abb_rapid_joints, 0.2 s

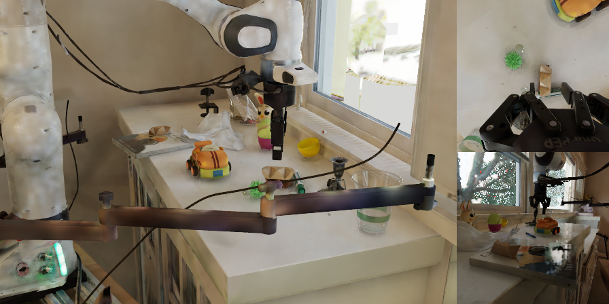R joints -14 -1 -9 -126 0 125 22, 483 -209 84, -1 0 -100, 69 72 -1, 52. Camera -326 -1121 515, 56 76 -33, 81 -59 0
MoveAbsJ [-14.2,-1.1,-9.2,-125.7,-0.3,124.6,21.6], vmax, fine, tool0;
g_MoveTo 51.7;

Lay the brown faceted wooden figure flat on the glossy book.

MoveAbsJ [-14.2,-0.4,-9.4,-125.6,0.5,125.4,20.6], vmax, fine, tool0;
g_MoveTo 51.9;
